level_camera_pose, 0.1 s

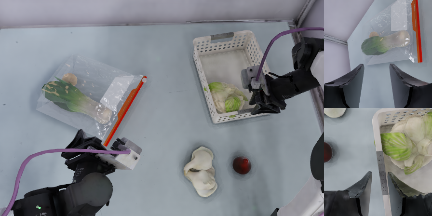R 254 692 356, -66 75 -1, -4 -3 100, 25. L -166 607 231, 5 25 97, 62 75 -23, 39. Camera 809, 0 89 45, 100 0 0
R564673339434575499496497600025 L458652308505525597562575477039

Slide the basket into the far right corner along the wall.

R564680340434575503499496600026 L458652308505525597562575477040
